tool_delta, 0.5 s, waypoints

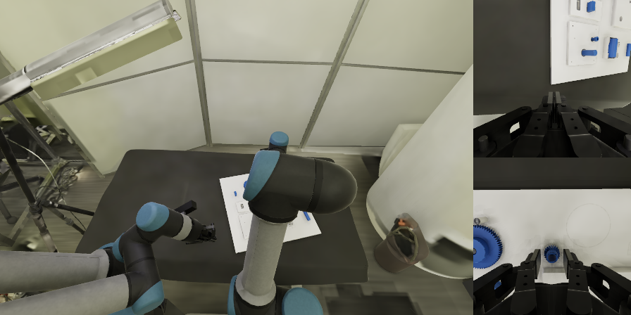R 185 921 663, 0 100 0, 98 0 22, 30. L -76 806 320, 52 85 13, 82 -53 20, 1. Camera 959, 1 75 66, 100 -2 0

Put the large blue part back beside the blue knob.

R505452474500500500523 L500500500500500500499
